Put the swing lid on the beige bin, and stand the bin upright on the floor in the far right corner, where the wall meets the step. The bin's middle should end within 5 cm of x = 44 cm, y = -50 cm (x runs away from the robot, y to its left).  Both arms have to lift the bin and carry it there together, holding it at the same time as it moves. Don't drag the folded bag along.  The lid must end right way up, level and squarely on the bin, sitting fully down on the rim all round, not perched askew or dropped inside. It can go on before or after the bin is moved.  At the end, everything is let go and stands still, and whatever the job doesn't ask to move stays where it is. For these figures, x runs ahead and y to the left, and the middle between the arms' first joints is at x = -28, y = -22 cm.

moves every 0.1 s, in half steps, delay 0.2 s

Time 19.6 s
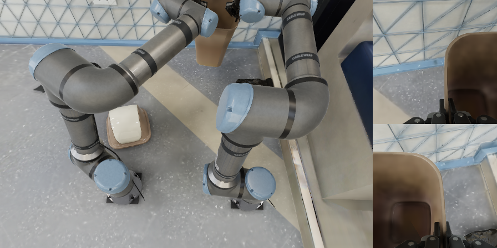C563 R558665463503593537599503484008 L512665471516586548598491484007

R673542560500478500492 L670542526500478500493
R654562551500484500492 L652560525500484500493
R621586539502490500492 L620586521502490500493
R592604529502494500492 L592604519502494500493
R562616520 L561616514
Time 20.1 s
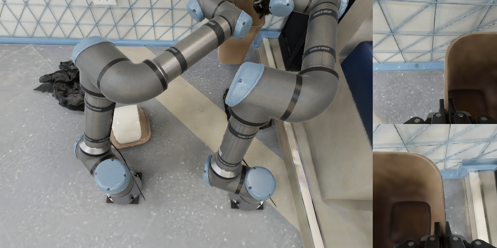C563 R586669473498593537600503497008 L539669475509587549600491497007

R537624511 L537622509
R520618505 L518616505
R510610503 L508608501
R504590502 L504590500
R502574500 L502572500
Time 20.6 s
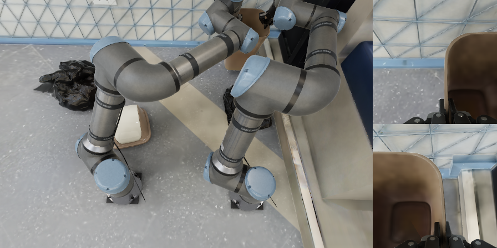C563 R595687476497592538600503499008 L548687477509586550600491499007

R502554500 L500554500
R500540500 L500540500
R500526500 L500524500
R500516500 L500514500
R500508500500500500527 L500506500500500500528
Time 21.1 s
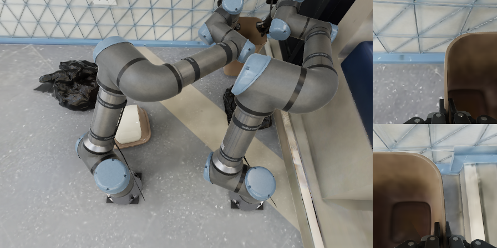C563 R595696476497592538600503499008 L548696477509586550600491499007

R500502500500500500527 L500500500500500500528
R500500500500500500527 L500498502500500500528
R500498500500500500527 L500498502500500500528
R500498500500500500518 L500498500500500500519
hold
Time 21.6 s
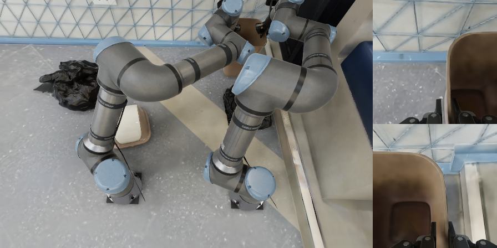C563 R595698476497592538600503499031 L548698477509586550600491499031

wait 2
R500490500 L500490500
R500480500 L500482498
R502458498 L500462496
R502438496 L498442494
R501412490 L495416490500498500500
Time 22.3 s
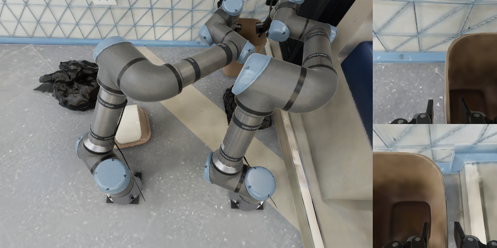C563 R595697476497593538600503499035 L548697477508586550600491499035

R501394486 L493398484
R502386466504498500500 L475398466498488502500
R502382448508496499500 L458402449498478504500
R506386413514494499500 L426420417497462508500
R506390387518494499500 L400436393495450510500
